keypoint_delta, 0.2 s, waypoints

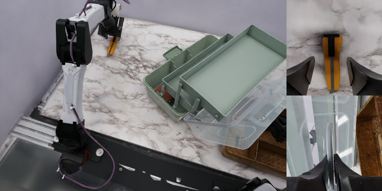R 417 561 268, -18 17 97, 10 98 -16, 7. L -166 667 770, 9 85 52, 98 2 -20, 59. Camera 714, -1 85 52, 100 1 0

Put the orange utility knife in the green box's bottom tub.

R500500500500507499499493501 L503517511505499501496498501
